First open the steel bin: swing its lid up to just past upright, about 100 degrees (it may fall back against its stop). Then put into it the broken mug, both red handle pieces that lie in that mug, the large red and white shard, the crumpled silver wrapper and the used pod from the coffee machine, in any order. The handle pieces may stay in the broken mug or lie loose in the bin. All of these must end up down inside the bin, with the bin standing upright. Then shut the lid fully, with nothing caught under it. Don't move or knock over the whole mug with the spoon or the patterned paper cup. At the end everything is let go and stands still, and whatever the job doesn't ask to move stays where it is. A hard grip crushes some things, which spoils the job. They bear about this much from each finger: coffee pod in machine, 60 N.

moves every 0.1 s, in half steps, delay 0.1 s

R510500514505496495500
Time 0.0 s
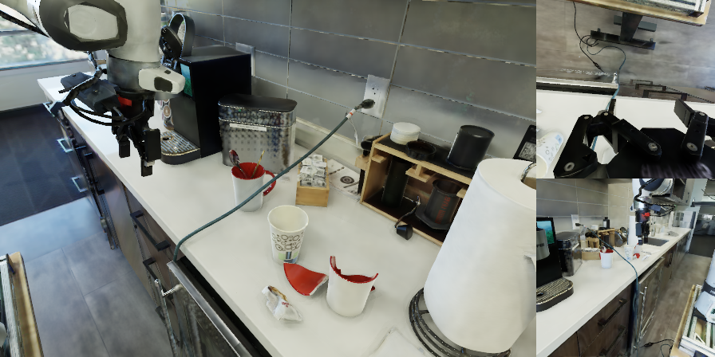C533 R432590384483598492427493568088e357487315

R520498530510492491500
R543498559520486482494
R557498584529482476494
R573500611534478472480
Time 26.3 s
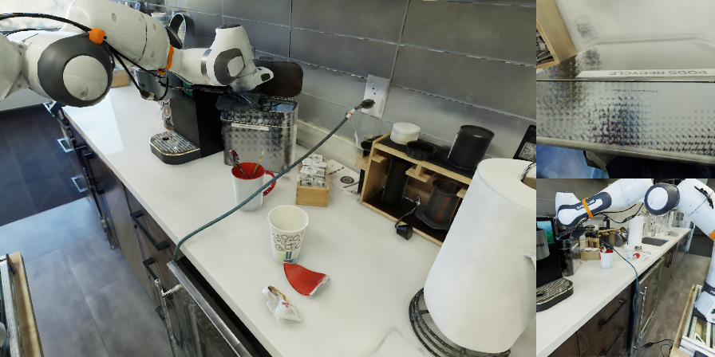C533 R493616490523596515407517533012e410538383

R504516501501500510506
R506518500500500508500
R509510504
R508498508
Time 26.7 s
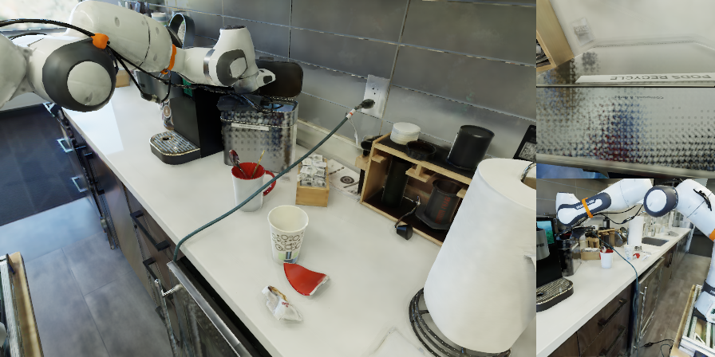C533 R493619489518597514406513533023e411540383

R504490509
R500488506
R499490502
R498494499
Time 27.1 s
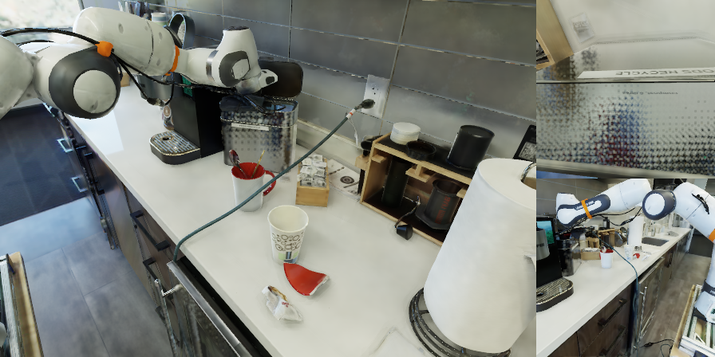C533 R494618491518597515406512533023e412542384

hold
R497500497
R497502497
R497502497
R497500497
R497500497
R497500497
R499500496
R499500496
R499500496
R501500496
R501498496
R501498498
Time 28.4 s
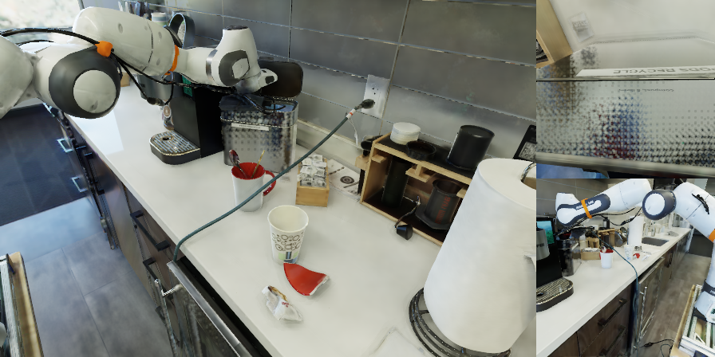C533 R494618491518597515406512533023e411542384

R499496498
hold
hold
hold
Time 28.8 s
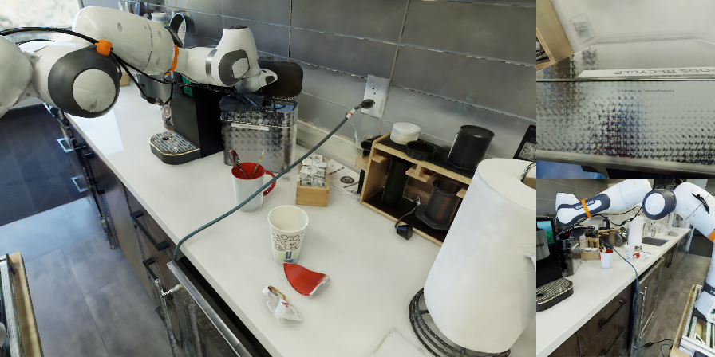C533 R494618490518597515406513533023e411542384

hold
hold
hold
hold
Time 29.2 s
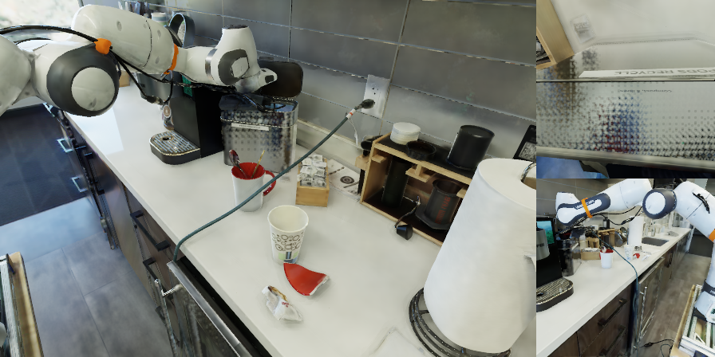C533 R494618490518597514406513533023e411541384

R498480501503500495500
R496460501502502491500
R491430498503502487500
R486404495502502483500
R483390490503502479500
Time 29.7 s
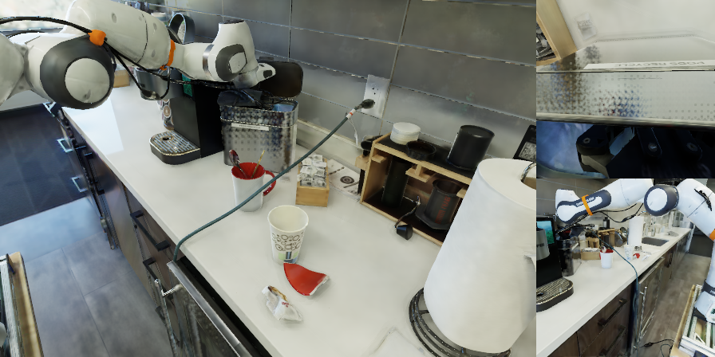C533 R493612491521596516407515533023e409537383

R482386486503502479500
R481388482505502480500
R482392480506502482500
R482398478506502482500
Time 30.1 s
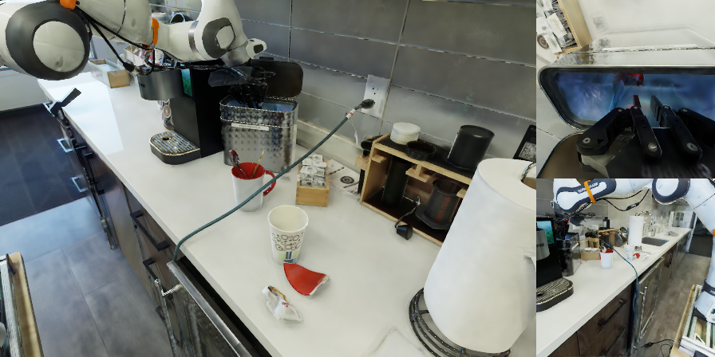C533 R491594491530593519409522535023e404525379

R482404478506502484500
R455408473504506491500
R429410467503508495500
R400406458502512499500
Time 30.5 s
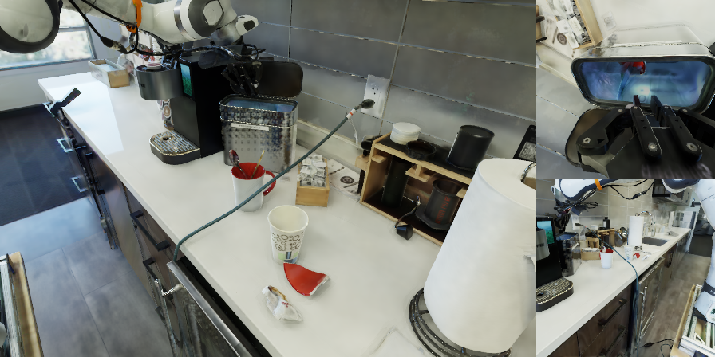C533 R488579488536591522411526538023e398514373

R381402449501512504500
R367400442500514506500
R362400439500516506500
R356408447502518506511
